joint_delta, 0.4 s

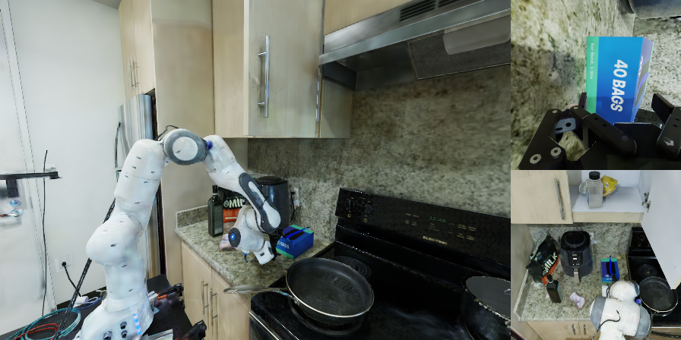R joints -26 20 13 -131 151 145 -81, 637 -92 62, 89 12 -44, 44 7 90, 88. Camera -55 -735 576, 62 77 -15, 78 -63 1

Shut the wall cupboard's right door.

R473368503385444484572501
